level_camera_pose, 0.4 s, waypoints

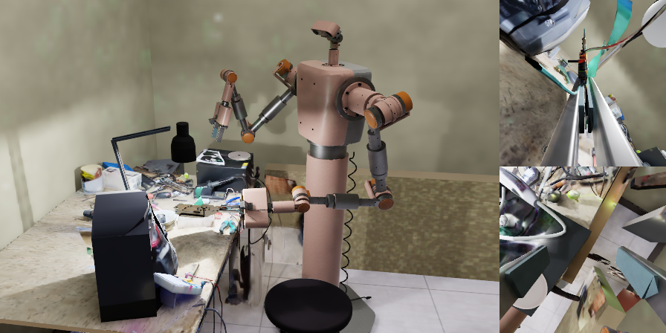R -159 665 2236, -26 96 -11, -32 2 95, 78. L -96 740 1580, -100 0 -9, -6 -75 66, 2. Camera 861, 0 34 94, 100 0 0
R460666809474596489468502595078 L476685645400500491494425566002

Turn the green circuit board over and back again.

L470698639401506492493402519000
